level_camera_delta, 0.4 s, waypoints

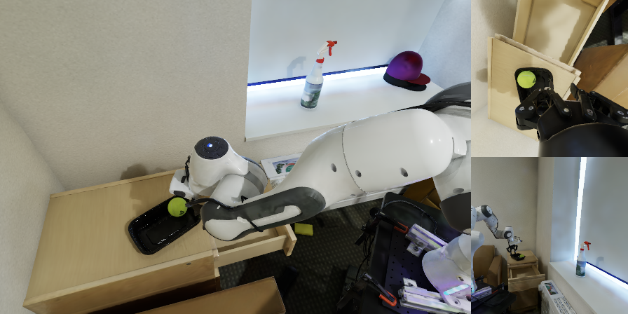R -93 713 431, -13 99 10, 57 16 -81, 49. Camera 822, 1 71 70, 100 -1 0

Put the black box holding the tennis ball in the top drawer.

R456512487511494503499
